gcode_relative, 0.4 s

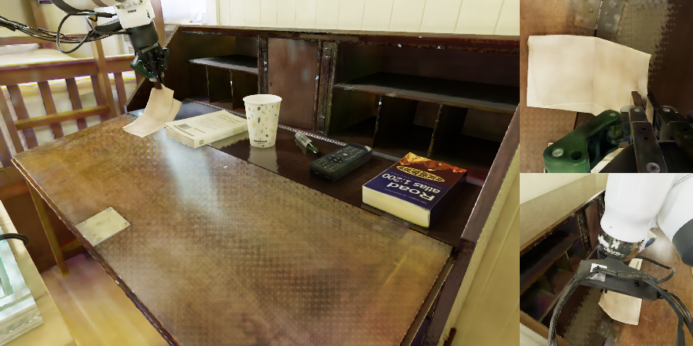R 531 220 106, 22 5 -97, 94 27 23, 9. Camera 83 -642 289, 63 63 -45, 71 -71 -1

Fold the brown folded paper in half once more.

G91 G1 X-56.8 Y-11.1 Z-19.5 A0.0 B0.1 C-7.7 S0.0
